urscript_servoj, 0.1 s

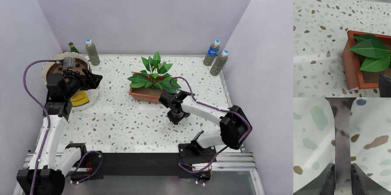R joints 40 75 45 -63 17 99, 154 -195 53, 16 -25 -96, -85 -52 0, 13. L joints -3 51 48 -8 24 -20, 315 206 291, 87 -46 -18, -35 -84 42, 85. Camera -204 10 951, 50 -6 -86, -8 -100 2
servoj([0.7016, 1.3031, 0.7903, -1.1018, 0.2998, 1.7334]) # right
rq_move(216) # right
servoj([-0.0518, 0.8972, 0.8435, -0.1453, 0.4210, -0.3551]) # left
rq_move(0) # left

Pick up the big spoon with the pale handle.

servoj([0.7191, 1.3316, 0.7521, -1.0704, 0.3245, 1.7764]) # right
rq_move(255) # right
